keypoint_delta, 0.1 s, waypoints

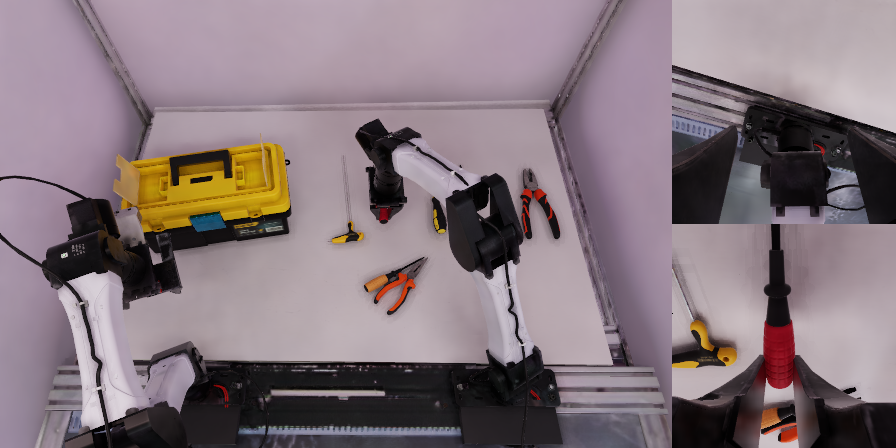R 81 923 557, -3 98 17, 100 3 3, 22. L -364 779 307, -10 94 32, 95 0 30, 88. Camera 975, -3 87 50, 100 3 0

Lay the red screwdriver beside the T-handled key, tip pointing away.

R495530504528499511486496509 L499500502505500498496500496
